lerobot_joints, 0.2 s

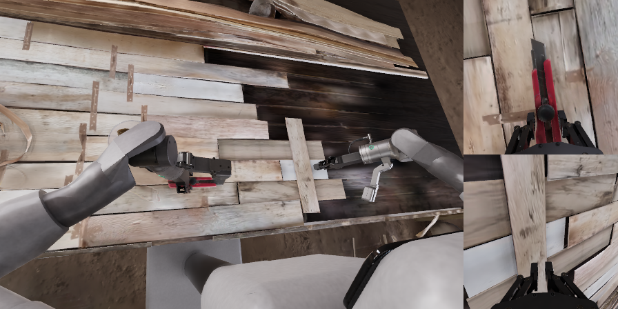R joints 92 80 -122 -90 -70 -58 -20, 326 -321 53, -1 57 -82, -1 82 57, 10. L joints -39 56 61 -121 -4 49 -63, 290 109 40, -2 -38 -92, -100 6 -1, 32. Camera 145 195 701, 31 -30 -90, -8 -95 29
{"right_j1.pos": 92.2, "right_j2.pos": 79.6, "right_j3.pos": -121.6, "right_j4.pos": -89.6, "right_j5.pos": -70.0, "right_j6.pos": -57.9, "right_j7.pos": -19.5, "right_grip.pos": 14, "left_j1.pos": -39.3, "left_j2.pos": 56.0, "left_j3.pos": 60.7, "left_j4.pos": -121.2, "left_j5.pos": -4.5, "left_j6.pos": 49.1, "left_j7.pos": -63.3, "left_grip.pos": 45}

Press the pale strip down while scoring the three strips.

{"right_j1.pos": 93.3, "right_j2.pos": 80.5, "right_j3.pos": -121.0, "right_j4.pos": -89.7, "right_j5.pos": -69.5, "right_j6.pos": -59.6, "right_j7.pos": -18.9, "right_grip.pos": 30, "left_j1.pos": -38.2, "left_j2.pos": 55.4, "left_j3.pos": 61.5, "left_j4.pos": -119.9, "left_j5.pos": -3.8, "left_j6.pos": 47.6, "left_j7.pos": -62.0, "left_grip.pos": 25}
